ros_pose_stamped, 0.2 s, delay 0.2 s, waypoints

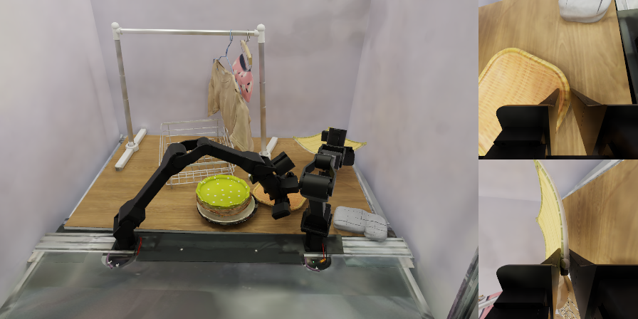R 317 -390 157, 89 -12 -44, -43 5 -90, 6. L 160 -238 33, 16 -52 -84, -98 1 -19, 13. Camera -813 -78 822, 85 2 -52, 2 -100 0
right_pose: {position: {x: 0.3165, y: -0.3895, z: 0.1567}, orientation: {x: -0.559, y: 0.637, z: -0.401, w: 0.347}}
right_gripper: {position: 0.0059}
left_pose: {position: {x: 0.1604, y: -0.2375, z: 0.0327}, orientation: {x: 0.658, y: -0.698, z: 0.254, w: 0.123}}
left_gripper: {position: 0.0130}

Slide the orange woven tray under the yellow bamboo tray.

right_pose: {position: {x: 0.3165, y: -0.3896, z: 0.1567}, orientation: {x: -0.561, y: 0.636, z: -0.399, w: 0.349}}
right_gripper: {position: 0.0000}
left_pose: {position: {x: 0.1620, y: -0.2418, z: 0.0396}, orientation: {x: 0.640, y: -0.715, z: 0.251, w: 0.129}}
left_gripper: {position: 0.0000}
